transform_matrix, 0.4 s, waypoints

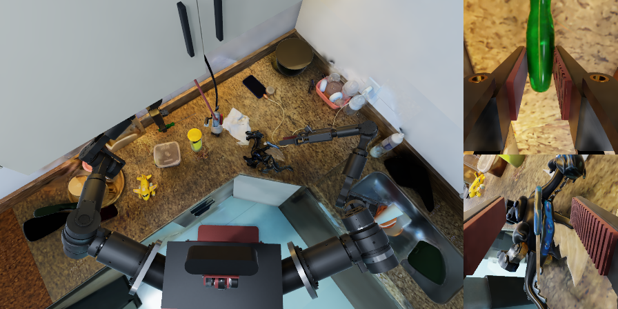R 481 -256 140, 2 87 -49, 57 -41 -71, 56. L 572 340 60, 0 0 -100, -86 -50 0, 21. Camera -2 -18 1294, 33 0 -94, 2 -100 0
right matrix: 0.818 0.575 0.019 0.481 0.269 -0.410 0.871 -0.256 0.509 -0.708 -0.490 0.140; gripper: 0.056
left matrix: 0.505 -0.863 0.002 0.572 -0.863 -0.505 0.000 0.340 0.001 -0.001 -1.000 0.060; gripper: 0.021

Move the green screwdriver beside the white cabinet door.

right matrix: 0.818 0.575 0.018 0.481 0.269 -0.411 0.871 -0.256 0.508 -0.708 -0.490 0.140; gripper: 0.058
left matrix: 0.507 -0.862 -0.005 0.573 -0.862 -0.507 0.004 0.342 -0.006 0.002 -1.000 0.028; gripper: 0.000
